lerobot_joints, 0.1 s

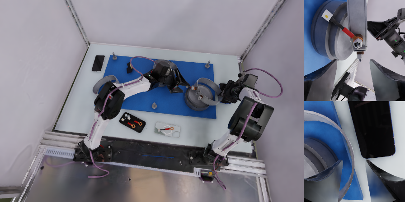R joints -29 98 59 -20 -18 4, 356 -431 65, 57 4 -82, -36 -89 -30, 42. L joints -43 132 101 -2 29 -71, 370 -184 133, 22 -86 -47, 9 -46 88, 59. Camera -149 -25 937, 47 3 -88, 3 -100 -1
{"right_j1.pos": -28.7, "right_j2.pos": 97.7, "right_j3.pos": 58.7, "right_j4.pos": -20.3, "right_j5.pos": -18.0, "right_j6.pos": 4.2, "right_grip.pos": 48, "left_j1.pos": -43.2, "left_j2.pos": 132.4, "left_j3.pos": 101.1, "left_j4.pos": -2.2, "left_j5.pos": 29.0, "left_j6.pos": -71.0, "left_grip.pos": 66}

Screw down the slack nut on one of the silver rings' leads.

{"right_j1.pos": -28.3, "right_j2.pos": 98.4, "right_j3.pos": 58.1, "right_j4.pos": -18.0, "right_j5.pos": -17.7, "right_j6.pos": 4.9, "right_grip.pos": 47, "left_j1.pos": -42.2, "left_j2.pos": 136.7, "left_j3.pos": 107.5, "left_j4.pos": -2.9, "left_j5.pos": 34.6, "left_j6.pos": -72.5, "left_grip.pos": 66}
